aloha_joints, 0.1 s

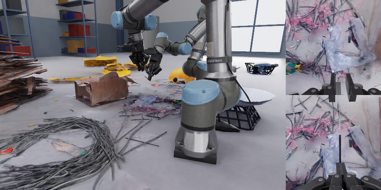R joints -48 -76 -145 -23 107 -29, 335 -158 151, 15 51 -85, 96 -27 0, 2. L joints -121 -97 -102 -67 74 -105, 362 -70 223, -7 -25 -96, 96 -27 0, 20. Camera -20 1028 377, 31 -91 -26, -95 -32 0
[-2.104, -1.695, -1.779, -1.175, 1.290, -1.832, 0.23, -0.845, -1.319, -2.528, -0.407, 1.860, -0.505, 0.02]

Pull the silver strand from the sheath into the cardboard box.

[-2.124, -1.732, -1.820, -1.094, 1.291, -1.852, 0.23, -0.845, -1.319, -2.529, -0.407, 1.860, -0.505, 0.00]
